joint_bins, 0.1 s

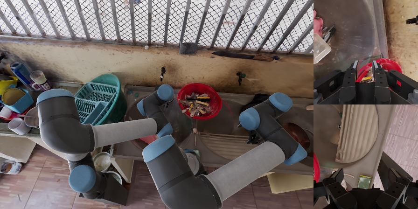R joints -239 -116 116 -88 -90 17, 267 -494 294, -2 3 -100, -97 -23 2, 85. L joints -239 -79 107 -139 -68 -131, 506 -98 229, 50 -10 -86, 83 -20 51, 26. Camera -118 -49 1072, 56 2 -83, 8 -100 2

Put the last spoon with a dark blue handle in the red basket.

128 128 128 128 128 128 255 127 124 133 126 130 129 79
